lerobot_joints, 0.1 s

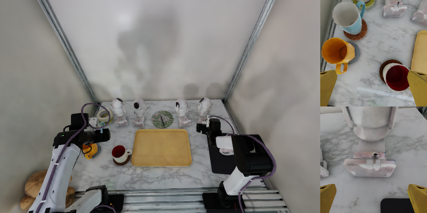R joints 2 96 37 25 6 4, 427 -315 71, 82 -9 -56, -11 -99 0, 93. L joints 9 61 64 -60 -2 -1, 262 347 227, 54 11 -84, 18 -98 -1, 92. Camera -116 -2 841, 69 1 -72, -1 -100 -2
{"right_j1.pos": 2.0, "right_j2.pos": 96.1, "right_j3.pos": 36.9, "right_j4.pos": 25.4, "right_j5.pos": 5.8, "right_j6.pos": 4.0, "right_grip.pos": 100, "left_j1.pos": 9.0, "left_j2.pos": 60.6, "left_j3.pos": 63.8, "left_j4.pos": -59.6, "left_j5.pos": -2.5, "left_j6.pos": -1.3, "left_grip.pos": 99}

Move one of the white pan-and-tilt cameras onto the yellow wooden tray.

{"right_j1.pos": 2.2, "right_j2.pos": 98.0, "right_j3.pos": 36.8, "right_j4.pos": 28.1, "right_j5.pos": 6.3, "right_j6.pos": 4.9, "right_grip.pos": 100, "left_j1.pos": 9.8, "left_j2.pos": 59.4, "left_j3.pos": 65.8, "left_j4.pos": -55.9, "left_j5.pos": -0.3, "left_j6.pos": 0.6, "left_grip.pos": 100}
